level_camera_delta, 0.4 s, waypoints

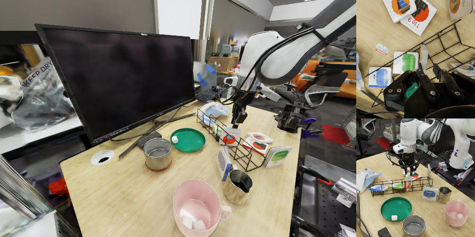R 265 310 479, -1 100 0, -20 0 -98, 33. Camera 444, 1 51 86, 100 -1 0

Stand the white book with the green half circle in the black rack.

R597480426500466499499
